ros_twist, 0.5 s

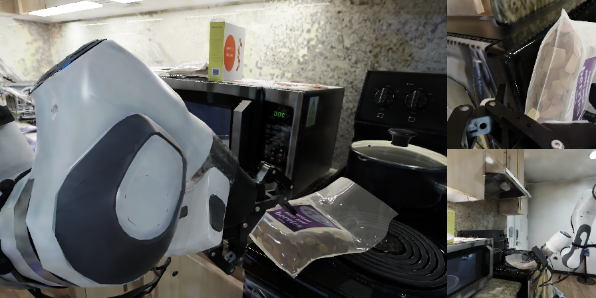R 637 -226 93, 71 -11 -70, 69 -10 72, 88. Camera 333 -433 336, 65 70 -29, 74 -67 5

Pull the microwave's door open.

twist: {linear: {x: -0.001, y: 0.001, z: 0.001}, angular: {x: 0.00, y: 0.00, z: 0.00}}
gripper: {position: 0.087}
